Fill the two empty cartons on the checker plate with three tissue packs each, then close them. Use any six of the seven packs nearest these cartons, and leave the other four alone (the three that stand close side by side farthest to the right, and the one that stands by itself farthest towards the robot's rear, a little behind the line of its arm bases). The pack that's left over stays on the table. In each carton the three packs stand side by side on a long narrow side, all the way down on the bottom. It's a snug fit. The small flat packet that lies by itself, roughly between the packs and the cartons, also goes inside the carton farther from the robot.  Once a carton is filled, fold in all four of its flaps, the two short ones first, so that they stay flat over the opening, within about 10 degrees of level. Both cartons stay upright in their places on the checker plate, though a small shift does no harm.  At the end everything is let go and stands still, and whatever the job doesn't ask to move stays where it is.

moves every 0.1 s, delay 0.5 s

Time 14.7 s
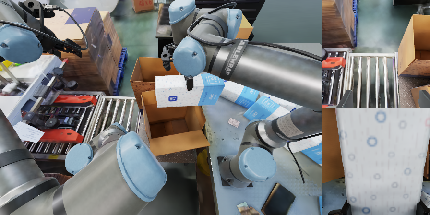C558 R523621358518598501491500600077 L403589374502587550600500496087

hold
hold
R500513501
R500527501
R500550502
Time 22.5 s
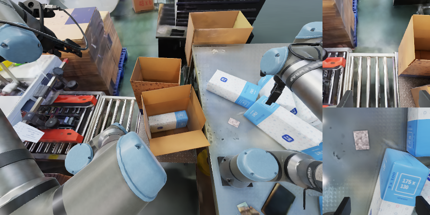C558 R636638343511599489565501576087 L403589374502587550600500496087

R510499494
hold
hold
R501515501
R502530501500501500500
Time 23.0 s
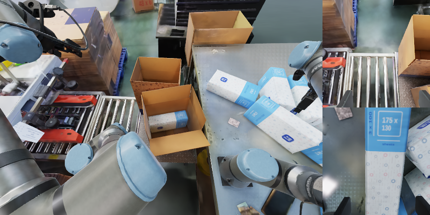C558 R658636330510599487578500563087 L403589374502587550600500496087

R503548501500502500500
R503555501
R502550500
R500541499
R500521499
R500510499
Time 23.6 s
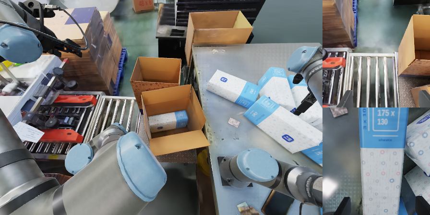C558 R659645331510599487578500562087 L403589374502587550600500496087

hold
hold
R500505500
R500509500
R499512500
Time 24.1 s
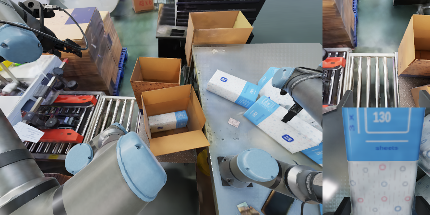C558 R659660331510599486579500561087 L403589374502587550600500496087

R499512499
R499508499500501500460
R500504499500501500460
R500500500500501500460
R500500499499500500462
R500500500499500500463
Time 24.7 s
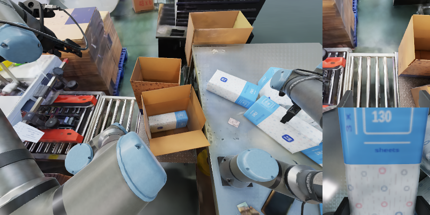C558 R659663331510599487579500561087 L403589374502587550600500496087

R500500499500500500463
hold
R500485500
R500470500
R500444501
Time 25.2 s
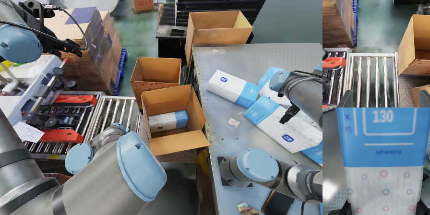C558 R659664331510599486579500561077 L403589374502587550600500496087

R500431501
R501421501
R500421501
R491425507500498499490
R481428513500496499490
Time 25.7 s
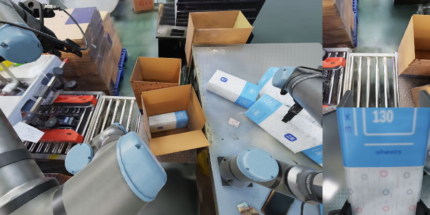C558 R659655331510599486579501561077 L403589374502587550600500496087

R460455526500491500490
R446477535501487500490
R432499539501484500490
R431501535500484500490
R429504530500485500490
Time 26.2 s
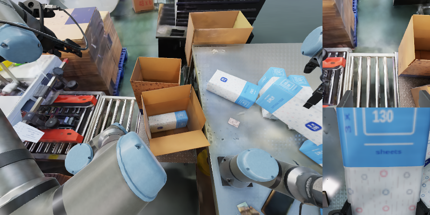C558 R656621333511598486578500562077 L403589374502587550600500496087

R428503528500484500490
R426504523501484500490
R425503520500484500490
R424504515500484500490
R423503514500484500490
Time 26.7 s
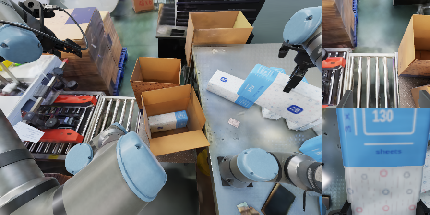C558 R628616349513598489562500578077 L403589374502587550600500496087

R423503509500483500490
R422503507500484500490
R422502503500484500490
R422502502501484501490
R422502498501484501490
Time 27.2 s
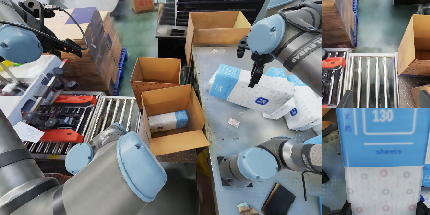C558 R594618357516598493540500592077 L403589374502587550600500496087

R421503496501484501490
R421502493500484500490
R422502491500484500490
R423502489500484500490
R424502488500485501490
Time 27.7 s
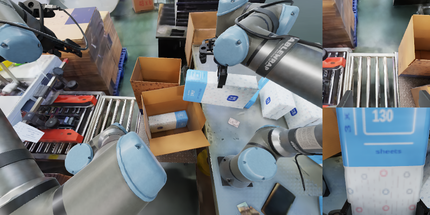C558 R559620359517598497515500599077 L403589374502587550600500496087

R438502490500488501490
R452501492500491501490
R476500496500495500490
R489499499
hold
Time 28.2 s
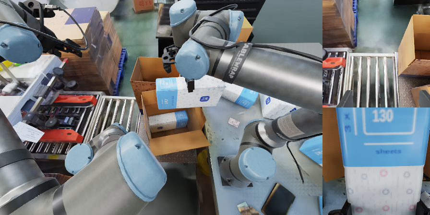C558 R524622355518598501491500600077 L403589374502587550600500496087

hold
hold
R499512500
R499526499
R500550497
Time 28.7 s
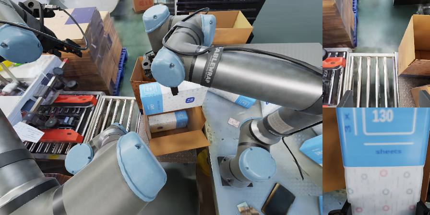C558 R512622353517598502482501598077 L403589374502587550600500496087

R501562496
R501572496
R501573496
R501574495498500499490
R502573494496500499490
R501573493493500499490
R502573493492500499490
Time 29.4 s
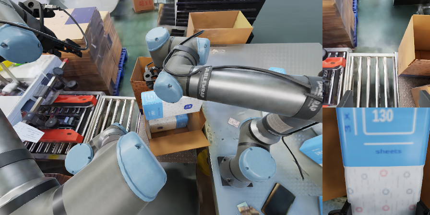C558 R511643352517599503482500598077 L403589374502587550600500496087

R502573492491500498490
R503573492490500498490
R503573492490500498490
R503573492491500498490
R503573491494500498490
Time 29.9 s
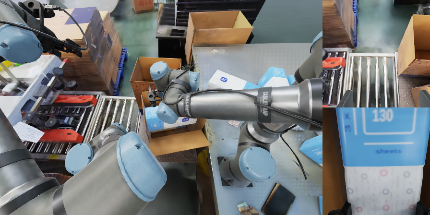C558 R511676350518598496482507598077 L403589374502587550600500496087

R503573490496500499490
R503570489
R503566489
R503550491
R503538493
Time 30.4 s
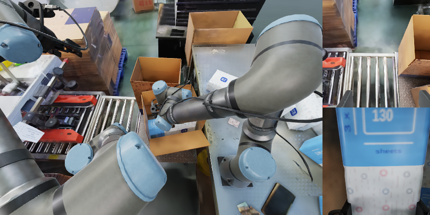C558 R512709347521596483483521596077 L403589374502587550600500496087

R502525494
R502522494
R501512496
R501506498
hold
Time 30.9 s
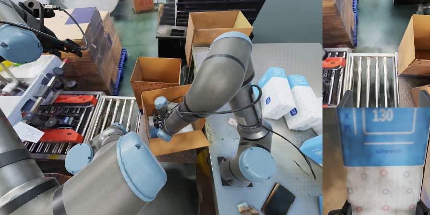C558 R513734343521596482483522596077 L403589374502587550600500496087

hold
hold
R500500499500500500514
R500500499500500500510
R500500499500500500510
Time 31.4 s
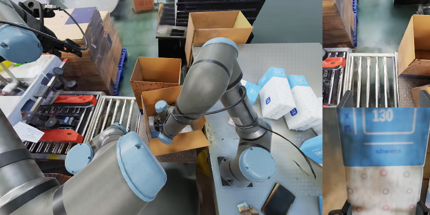C558 R513740342521596482483522596077 L403589374502587550600500496087

R501500500500500500505
R500487503
R500474506
R498455511503500500500
R497448514506500501500
R496435518512500503500
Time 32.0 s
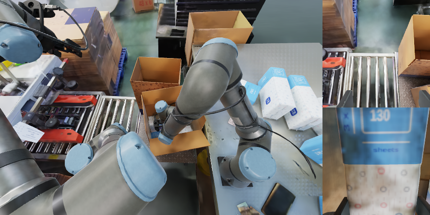C558 R513740342521596482483522596087 L403589374502587550600500496087

R498429520516500504500
R499423518515500504500
R501423515511500503500
R503422511505500503500
R503421510502500503500
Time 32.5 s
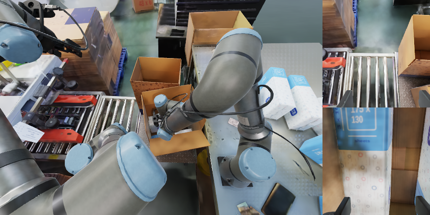C558 R512722346520597488483516597087 L403589374502587550600500496087

R504421508499500504500
R505422507499500504500
R505423508499500504500
R505424508500500503500
R503439506
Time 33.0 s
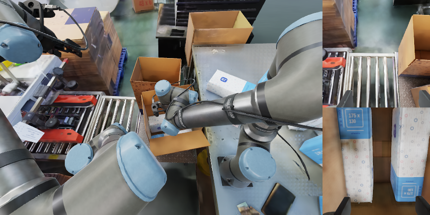C558 R513691352515599503482500598087 L403589374502587550600500496087

R503455504500500502500
R501478502
R501490502
hold
hold
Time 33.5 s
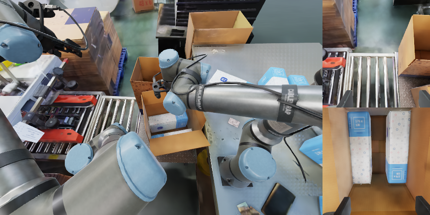C558 R515653356510600502482500598087 L403589374502587550600500496087

R514498503500502500500
R529498505500504500500
R554497508500507499500
R566497509500508499500
R575496511500509499500
R575497511500509499500
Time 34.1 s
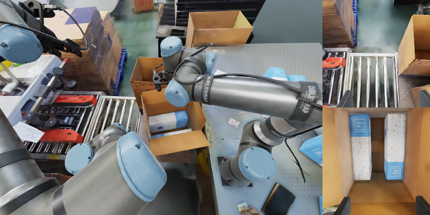C558 R516648357508600502483500598087 L403589374502587550600500496087

R575497511500509499500
R576497511499509499500
R576497508499509499500
R576497506499509499500
R576497501500510499500
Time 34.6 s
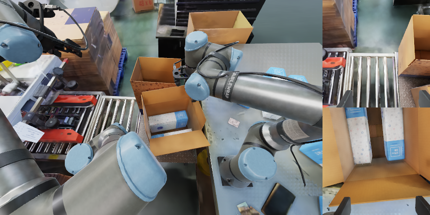C558 R541646361509600500494500600087 L403589374502587550600500496087

R576496498500510499500
R576496493500510499500
R576496491500510499500
R575497486499511499500
R574497483499511499500
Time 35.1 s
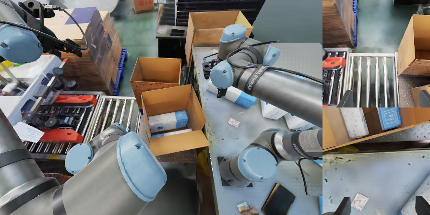C558 R579645365510599498510501600087 L403589374502587550600500496087

R573496477499511499500
R572495475500510499500
R570495471500510499500
R569495468500510499500
R566495464500511499500
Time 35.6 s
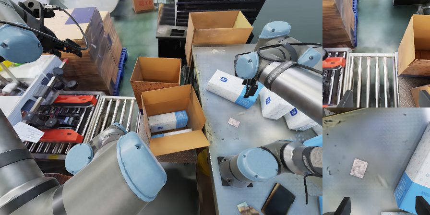C558 R613643360511599495526502596087 L403589374502587550600500496087

R565495461500511499500
R561496457500511499500
R560496454500510499500
R557496450500510499500
R556495449500510499500
